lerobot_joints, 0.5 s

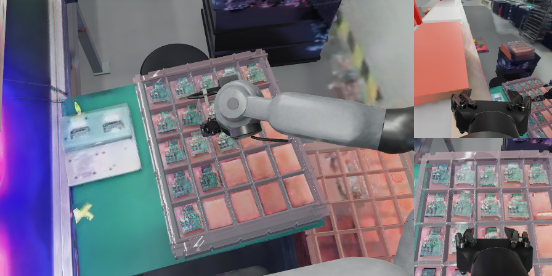R joints 28 50 -74 96 146 -26 61, 559 -133 62, 34 2 -94, 5 -100 -1, 74. L joints 33 74 -6 -115 -135 27 33, 410 329 537, 77 -24 -59, -27 -96 4, 89. Camera 97 6 987, 43 -9 -90, -21 -98 0
{"right_j1.pos": 27.8, "right_j2.pos": 49.5, "right_j3.pos": -74.3, "right_j4.pos": 96.1, "right_j5.pos": 146.1, "right_j6.pos": -25.6, "right_j7.pos": 61.4, "right_grip.pos": 82, "left_j1.pos": 32.9, "left_j2.pos": 73.9, "left_j3.pos": -6.3, "left_j4.pos": -115.0, "left_j5.pos": -135.3, "left_j6.pos": 27.5, "left_j7.pos": 33.5, "left_grip.pos": 100}

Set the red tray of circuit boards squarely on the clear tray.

{"right_j1.pos": 28.2, "right_j2.pos": 49.4, "right_j3.pos": -74.3, "right_j4.pos": 96.5, "right_j5.pos": 146.4, "right_j6.pos": -25.5, "right_j7.pos": 61.7, "right_grip.pos": 98, "left_j1.pos": 32.9, "left_j2.pos": 73.9, "left_j3.pos": -6.3, "left_j4.pos": -115.0, "left_j5.pos": -135.3, "left_j6.pos": 27.5, "left_j7.pos": 33.5, "left_grip.pos": 100}
